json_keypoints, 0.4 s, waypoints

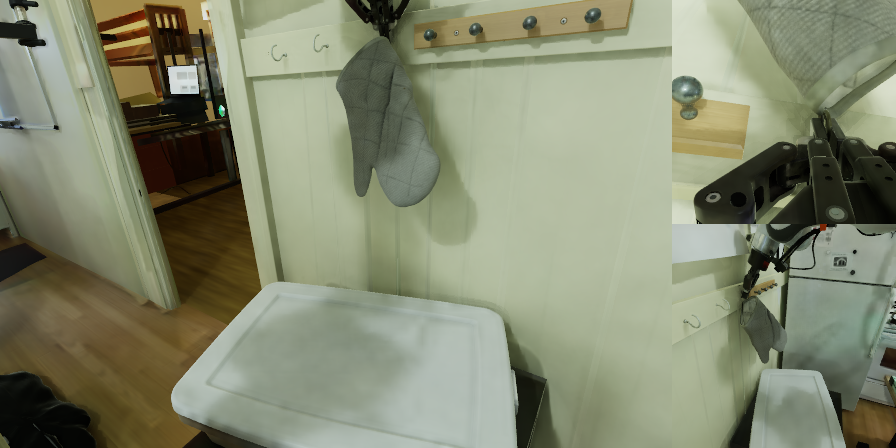R 783 -49 239, 40 8 -91, -18 98 1, 7. Camera 77 -422 191, 74 55 -39, 57 -82 -7
{"arm": {"points": [735.7, -58.8, 348.3, 785.9, -62.8, 238.6, 781.0, -36.0, 238.7]}}

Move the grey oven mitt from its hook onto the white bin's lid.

{"arm": {"points": [691.2, -63.6, 360.2, 740.9, -65.6, 250.5, 737.8, -45.9, 250.6]}}
